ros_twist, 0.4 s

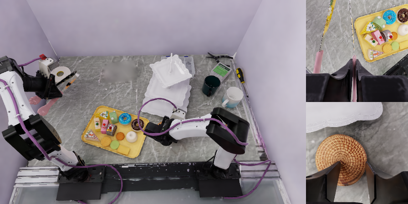R 199 -105 23, 65 -27 -71, -43 -90 -5, 50. L 279 376 257, 47 -52 -72, -60 -78 17, 5. Camera -192 7 941, 52 -3 -85, -3 -100 2

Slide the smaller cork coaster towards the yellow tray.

right_twist: {linear: {x: 0.015, y: 0.030, z: -0.004}, angular: {x: -0.03, y: -0.05, z: -0.06}}
right_gripper: {position: 0.050}
left_twist: {linear: {x: 0.000, y: 0.000, z: 0.000}, angular: {x: 0.00, y: 0.00, z: 0.00}}
left_gripper: {position: 0.000}
